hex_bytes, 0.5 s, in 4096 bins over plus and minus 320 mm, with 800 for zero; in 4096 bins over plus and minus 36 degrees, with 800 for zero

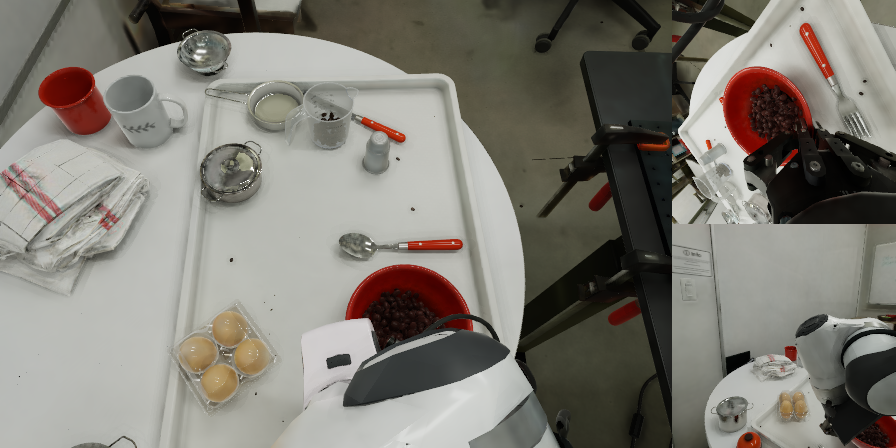R 55 584 87, 21 91 37, -50 42 -76, 5. Camera 645, 0 89 45, 100 0 0

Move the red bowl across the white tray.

80081682D7FC7FC7F3FFF
